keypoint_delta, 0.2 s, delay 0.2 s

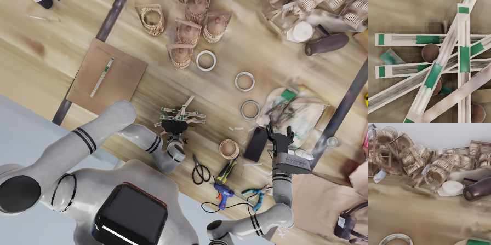R 371 764 -62, 23 58 78, 96 -1 -27, 66. L -28 942 -125, 2 100 6, 98 -1 -18, 9. Camera 961, 0 100 -6, 100 0 0

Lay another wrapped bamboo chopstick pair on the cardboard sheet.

L501465501493500502512501499
